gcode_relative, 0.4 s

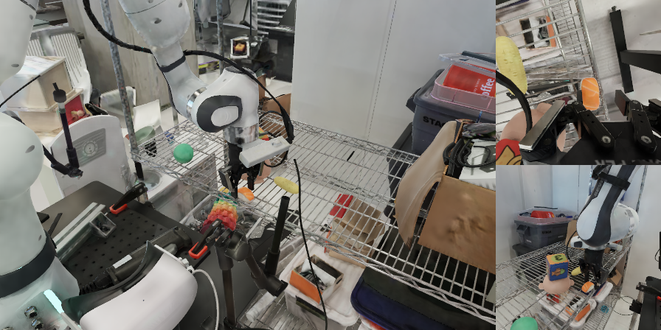R 538 -57 36, -1 -2 -100, -97 25 1, 55. Camera -96 -539 655, 67 49 -56, 59 -81 0

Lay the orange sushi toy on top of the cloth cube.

G91 G1 X0.8 Y-0.2 Z0.3 A-0.2 B0.1 C0.1 S50.9
